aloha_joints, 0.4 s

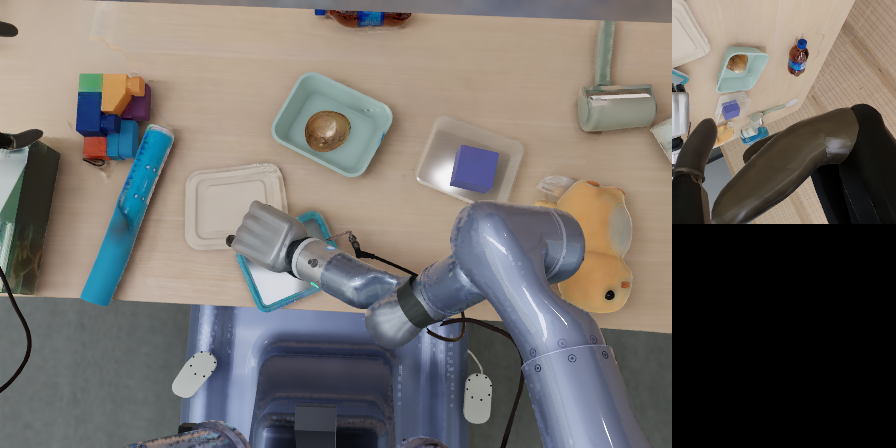R joints 89 -111 -5 -84 -33 46 -48, 254 92 30, -45 7 -89, 42 90 -14, 104, tips -37 72 132, -43 163 130, -42 76 82, -54 86 64, -63 85 45. L joints -17 -51 -10 -105 78 74 -3, 406 355 329, 42 -68 -60, 87 13 47, 100, tips 13 66 138, 25 155 145, 30 82 92, 50 88 87, 55 83 59. Camera 164 -10 980, 16 1 -99, 5 -100 0
[-0.289, -0.897, -0.172, -1.838, 1.369, 1.291, -0.053, 1.00, 0.013, 0.066, 0.138, 0.025, 0.155, 0.145, 0.030, 0.082, 0.092, 0.050, 0.088, 0.087, 0.055, 0.083, 0.059, 1.553, -1.941, -0.092, -1.466, -0.584, 0.806, -0.844, 1.00, -0.037, 0.072, 0.132, -0.043, 0.163, 0.130, -0.042, 0.076, 0.082, -0.054, 0.086, 0.064, -0.063, 0.085, 0.045]

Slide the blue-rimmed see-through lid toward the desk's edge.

[-0.289, -0.897, -0.172, -1.838, 1.369, 1.291, -0.053, 0.99, 0.013, 0.066, 0.138, 0.025, 0.155, 0.145, 0.030, 0.082, 0.092, 0.050, 0.088, 0.087, 0.055, 0.083, 0.059, 1.500, -1.931, -0.136, -1.487, -0.660, 0.811, -0.828, 1.00, -0.037, 0.072, 0.132, -0.043, 0.163, 0.130, -0.041, 0.076, 0.082, -0.054, 0.086, 0.064, -0.063, 0.085, 0.045]
